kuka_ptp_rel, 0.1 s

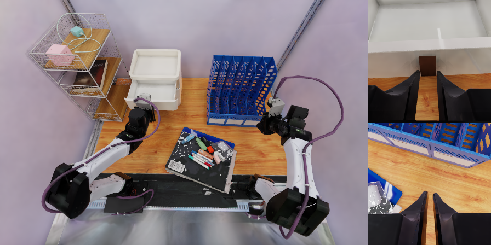R joints -21 59 49 -36 -29 -22, 281 -342 178, 74 23 -63, 25 -97 -5, 8. L joints -25 66 34 21 -21 -3, 364 199 199, 98 -7 -20, -7 -100 -1, 20. Camera -114 11 860, 51 2 -86, 2 -100 -1

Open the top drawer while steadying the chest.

R: PTP_REL {A1 0.09, A2 0.07, A3 0.16, A4 0.04, A5 -0.09, A6 -0.16}
R: GRIP(7.2)
L: PTP_REL {A1 -0.24, A2 -0.13, A3 -0.05, A4 -0.09, A5 0.09, A6 -0.16}
L: GRIP(0.0)
